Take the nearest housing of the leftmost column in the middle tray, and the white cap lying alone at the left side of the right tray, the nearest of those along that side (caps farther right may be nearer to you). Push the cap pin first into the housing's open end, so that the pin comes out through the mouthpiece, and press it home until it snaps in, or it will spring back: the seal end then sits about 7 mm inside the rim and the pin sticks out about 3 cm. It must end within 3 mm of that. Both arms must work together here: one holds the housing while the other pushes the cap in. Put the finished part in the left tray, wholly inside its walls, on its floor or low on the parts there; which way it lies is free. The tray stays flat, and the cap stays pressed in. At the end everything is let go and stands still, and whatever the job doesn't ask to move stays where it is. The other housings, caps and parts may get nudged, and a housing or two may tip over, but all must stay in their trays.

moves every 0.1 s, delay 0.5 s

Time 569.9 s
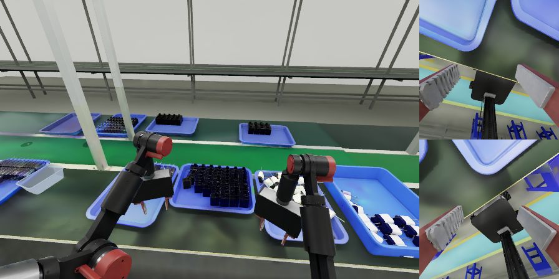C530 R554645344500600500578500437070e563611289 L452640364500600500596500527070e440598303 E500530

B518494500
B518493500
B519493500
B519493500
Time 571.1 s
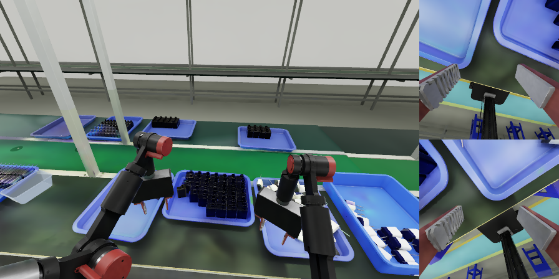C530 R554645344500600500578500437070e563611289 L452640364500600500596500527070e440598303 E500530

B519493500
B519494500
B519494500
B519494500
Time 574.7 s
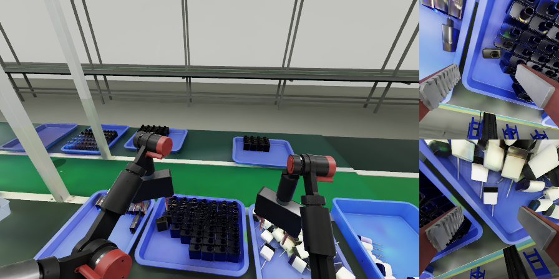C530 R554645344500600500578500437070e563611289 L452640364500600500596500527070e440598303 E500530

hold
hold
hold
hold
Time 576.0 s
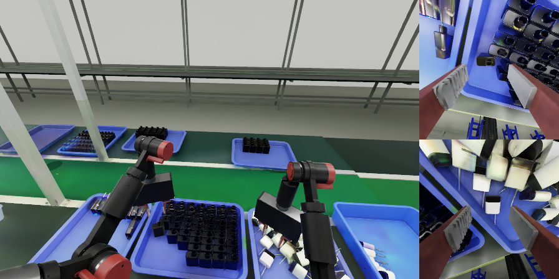C530 R555651343500600500577500437048e563615285 L452645362499600499596501527050e440600301 E500530

hold
hold
hold
R500502500500502500500 L500501500500500499484
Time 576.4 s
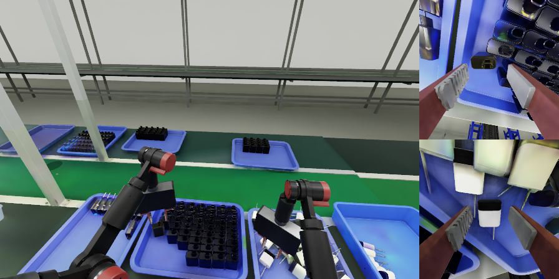C530 R556664341500600500576500435046e564620279 L453652361499600500597501526048e439605299 E500530

R501505500500504500500 L500502500500500499484
R501507500500505500500 L500503500500501500492
R501508499500506500500 L500504500
R501507499499506500500 L500505500
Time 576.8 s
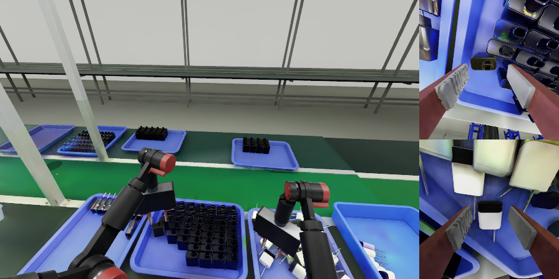C530 R556665342500600500576500435046e564620279 L453652361499600500597501526048e438605299 E500530

R500506500499505500500 L499505500499501499500
R502503499 L500504500
R504500497 L500504500
R504500497 L500503500
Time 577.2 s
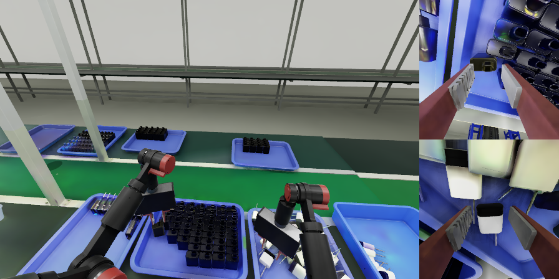C530 R556667342500600501572500430046e564620278 L453653361499600500597501525034e438605299 E500530

R504500497 L500503500
R502501498 L500503500e494503500
R501503499 L500503500e494503500
R500505500 L499503500
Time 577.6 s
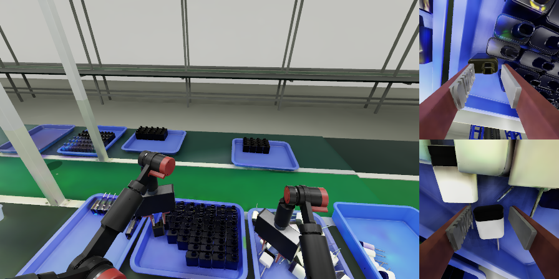C530 R557669341500600500568500426046e564621277 L453655361499600499597501524033e437606298 E500530

R500505500 L500503500
R500503500 L500503500
R500502500 L500502500
R500501500500500500460 L500501500500500500467
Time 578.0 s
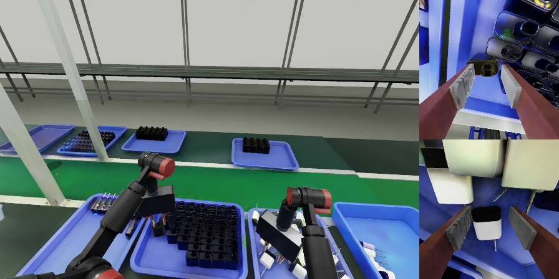C530 R558669340500600500568500426046e564622276 L453657361500600499597501524033e436607298 E500530

R500500500500500500460 L500500501501500500467
R500500500500500500463 L500500500501500500477
R500500500500500500463 L500500500500500500484
R500500500500500500463 L500500500500500499484
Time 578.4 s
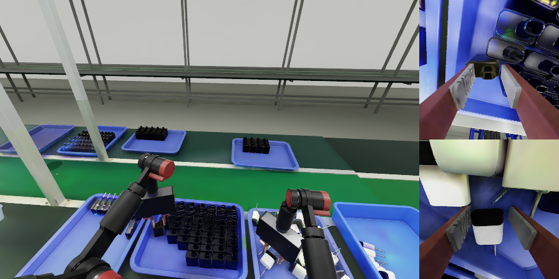C530 R558671340500600500568500427046e565622276 L452658361500600499597500524033e436607298 E500530

L500500500500500499484
hold
hold
hold
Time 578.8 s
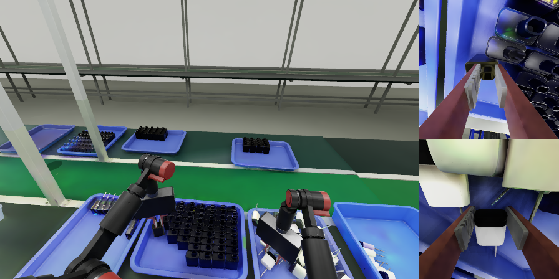C530 R558672340500600500568500427037e565622275 L453658361500600499597501524017e436608298 E500530

hold
R500498500 L500493500
R500496500 L499486500
R500492500 L496470499
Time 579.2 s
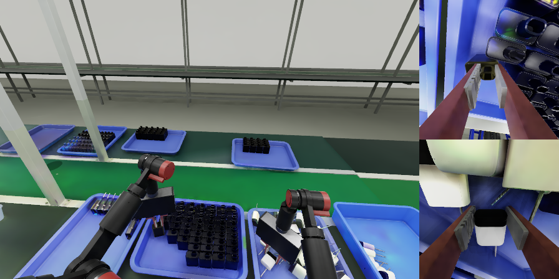C530 R558672340500600500568500427037e565622275 L452658361500600499597500524017e436608298 E500530

R500489500 L494457498
R500484500 L502455497501505496490
R500481500 L509458494502509492490
R500477501 L518474493504516486490
R500474501 L524489492506523481490
R498471501 L527497490506524479490
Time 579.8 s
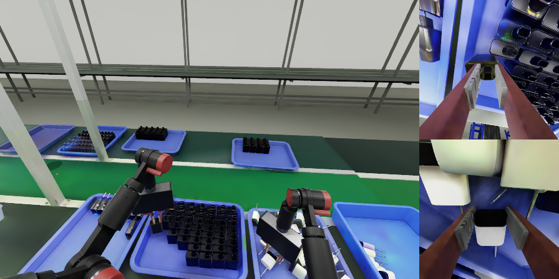C530 R558670340500600500568500426037e565622276 L451650361500600499597500524017e436605300 E500530

R497469501 L528498490506523479490
R496471503500504500490 L529498490510522479490
R495475503500508500490 L529498491514520479490
R493478503501512500490 L528499490514520480490
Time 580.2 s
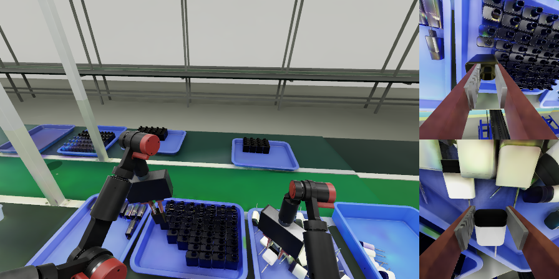C530 R558662340500600499567500426037e564619279 L457636358516599502599483504017e437603301 E500530

R493480503500515500490 L528499489514520480490
R492481504500515500490 L529498490517518480490
R492482504500515500490 L528498490518516480490
R491482504500515500490 L528498490519515480490
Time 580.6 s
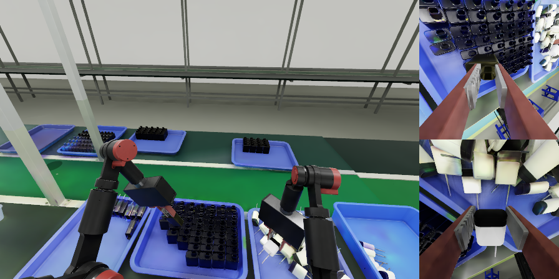C530 R557650341500600500564500423037e562615284 L469634354548588504583456467017e435610296 E500530

R491481505500516500490 L528498490521513480490
R491482505500515500490 L528498490521512480490e494517474
R491484504500513500490 L528498490521511480490e494514477
R492486503500512500490 L527498490523508480490
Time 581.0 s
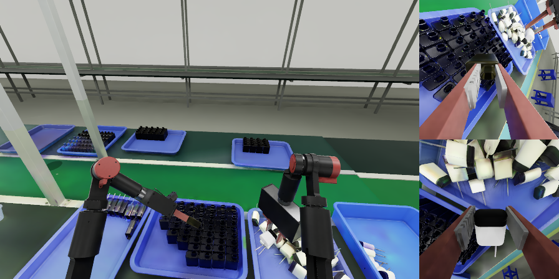C530 R554642343500600500546500411037e558609288 L482633350573568505553447434017e434618287 E500530

R494487503500510500490 L527498490524505480490
R495490502500508500490 L525498490521504482490
R496492502500506500490 L522497492518504484490
R497495501500504500490 L515497495512503489490
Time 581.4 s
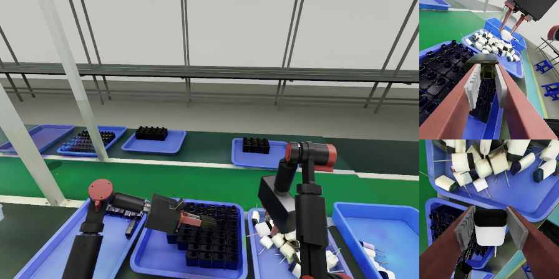C530 R551635345500600500524500403037e555604291 L494632347591540506523462410017e432625277 E500530

R498496501 L509499497507501493490
R499498500e505501503 L504499498504500497490
Re505502502
hold
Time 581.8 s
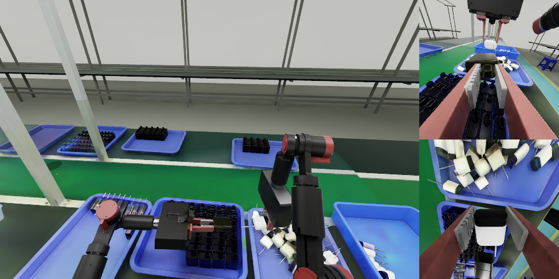C530 R548630346500600500509500400037e552600292 L505631342599511506507491401017e433629268 E500530

hold
hold
hold
hold
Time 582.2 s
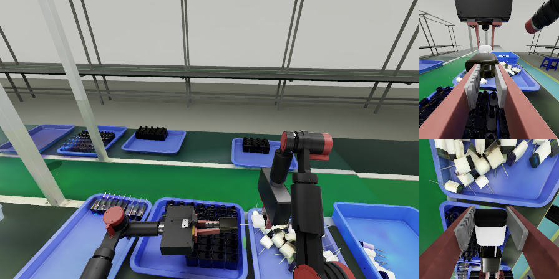C530 R547629346500600500507500400037e553599293 L509631341600501505505500400017e434629267 E500530

R498503499
R495506497500501499490
R489506497
R484503498
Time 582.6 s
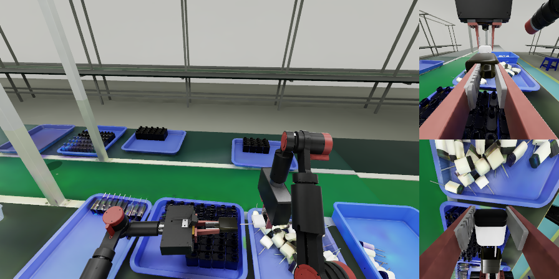C530 R548629346500600500507500400037e553599293 L509631341600501505505500400017e434629267 E500530

R482501498
R481501499
R484500499e500499501
R488500499e503500503
R495500500
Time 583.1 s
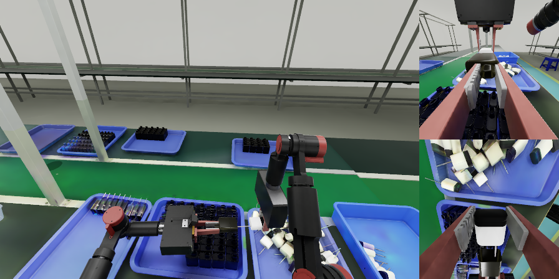C530 R544631345501600499506499400037e551599291 L509631341600501505505500400017e434629267 E500530

hold
hold
hold
hold
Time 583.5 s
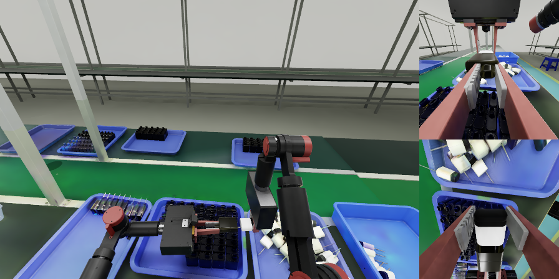C530 R537632344501600499506499400037e549598290 L509631341600501505505500400017e434629267 E500530

R497500500
R495499500500500501490
R493499500
R492499500
R491500500
R490500500e502498503
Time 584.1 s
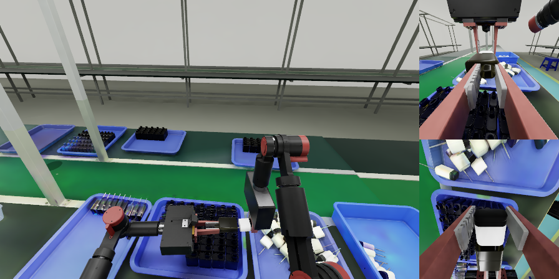C530 R536632344501600499506499400037e549598291 L509631341600501505505500400017e434629267 E500530

R488499499e502498504
R488499499
R489500499
R490500499
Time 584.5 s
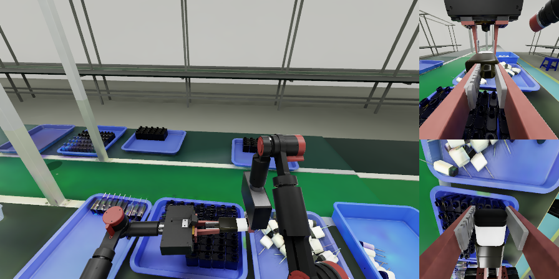C530 R533632344501600499506499400037e548597291 L509631341600501505505500400017e434629267 E500530

R494499500
R498499500
hold
hold
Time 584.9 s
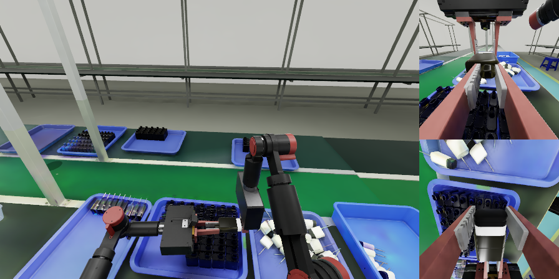C530 R529632344501600499506499400037e548597291 L509631341600501505505500400017e434629267 E500530

R500500500500500500514
R500500500500500500510
R500500501500500500508
hold
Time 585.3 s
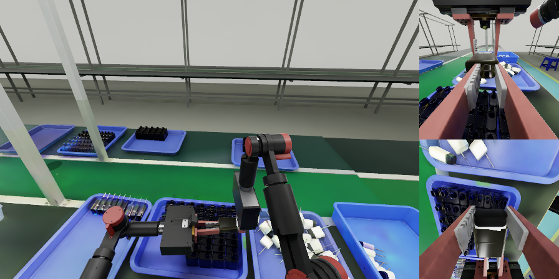C530 R527632344501600499506499400037e547596291 L509631341600502505505500400017e434629267 E500530

hold
hold
R506499500
R512499501
R514500501499500506500
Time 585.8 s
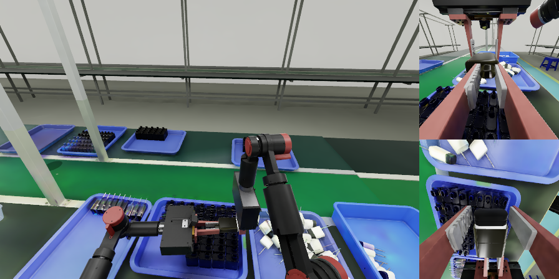C530 R526632344501600499506499400047e547596291 L509631341600502505505500400017e434629267 E500530

R514501500499500512500
R508502500498500521460
R501501500497500528460e519517500
R500501499497500530462e519517498
R500501499498500531475
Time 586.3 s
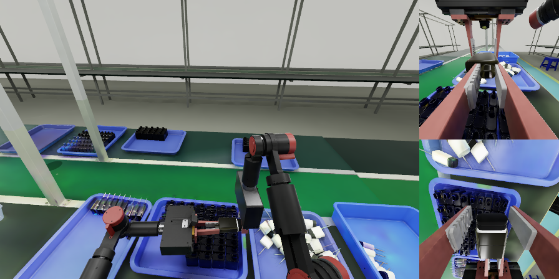C530 R529631345498600500506500400047e549597291 L509631341600502505505500400017e434629267 E500530

R500500499498501527487
R500500500498501523500
R497500500499500515500
R496501499499500508500
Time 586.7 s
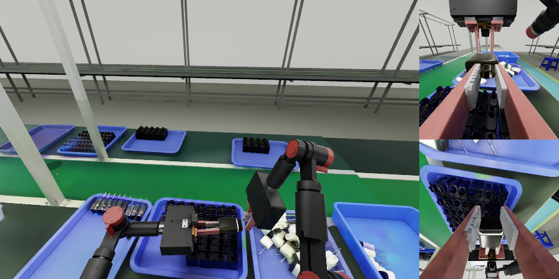C530 R531631345466594497507499400019e555603291 L509631341600502505505500400017e434629267 E500530

R493500499500500504500
R490500499
R488500499
R489500499
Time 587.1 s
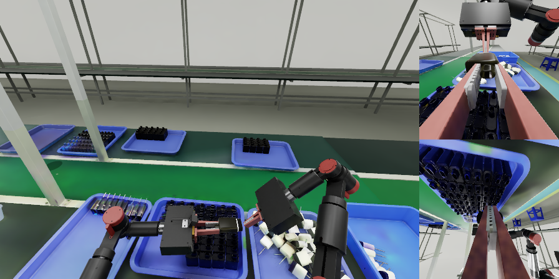C530 R531632344434575495507499400000e560608289 L509631341600502505505500400017e434629267 E500530

R491499499
R492499500
R493500500
R494500499
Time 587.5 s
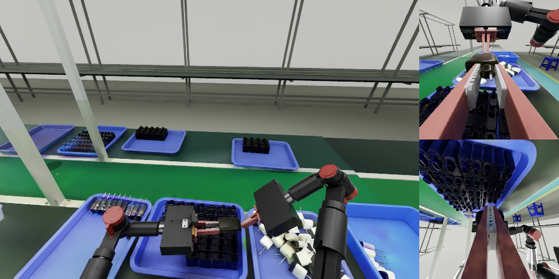C530 R528632344430571495507500400000e559608288 L509631341600502505505500400017e434629267 E500530

R494499499
R494500500
R497500500
hold
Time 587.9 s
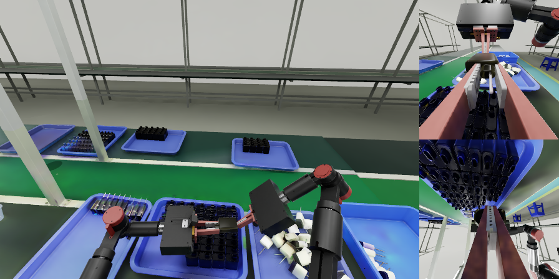C530 R524632344430571495506500400000e557608287 L508631341600502505505500400017e434629267 E500530

hold
hold
R506499501 L494499500
R512499501 L487499499
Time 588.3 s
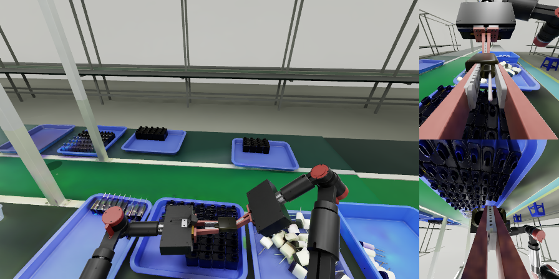C530 R522632344430571496506500400000e556608287 L508631342600502506506500400017e433629267 E500530

R527499502 L471501498499500501490
R540499503 L457502498499499502490
R545500504500500500540 L447504498499496504490
R544500504500500500540 L441506498498493506490
R532499503500500500540 L438508498498492507490
R519499502500500499540 L438508498498493508490
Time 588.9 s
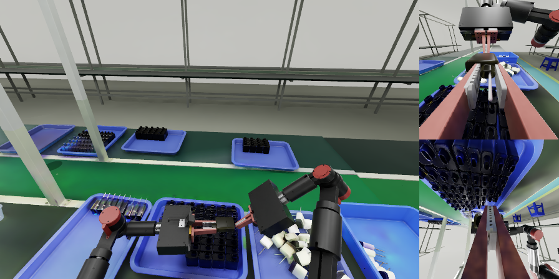C530 R526632344430571495507500400000e558608288 L504631341600501505505500400017e431630267 E500530

R508499501500500500537 L439508498498493508490
R503499500500500500525 L439507498498493507490
R500500500500500500513 L438507498497493507490
L438507499498493508490e461500491
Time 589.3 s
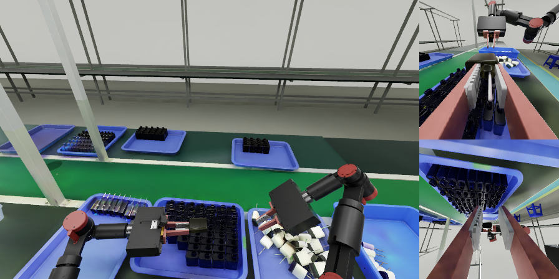C530 R543632345430571495507500400026e568610292 L481632341599508512512498401017e421633264 E500530

L438507499498493508490e461498491
L438507498498492507490
L438506498498492507490
L438506498498493507490
